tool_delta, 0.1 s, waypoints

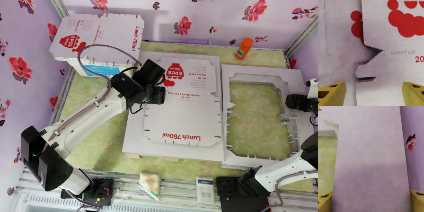R 603 726 359, 12 76 64, 99 -7 -10, 70. L -36 629 338, 18 88 44, 98 -12 -16, 58. Camera 803, -1 91 41, 100 2 0

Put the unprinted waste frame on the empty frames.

R463490532505500500523 L500499500500500500501
